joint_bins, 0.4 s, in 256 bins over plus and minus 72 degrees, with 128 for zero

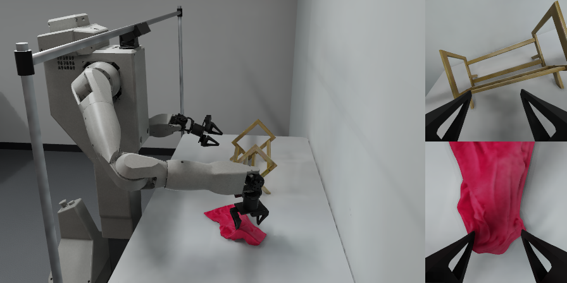R joints -41 -47 51 74 21 11 82, 616 -336 54, -8 15 -99, 88 47 0, 89. L joints -29 16 0 -133 -5 36 1, 450 253 188, 93 0 -37, -12 -94 -31, 89. Camera 633 -1752 908, -10 93 -34, 99 11 0

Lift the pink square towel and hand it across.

129 130 128 126 130 128 126 138 128 128 128 128 128 128 128 252
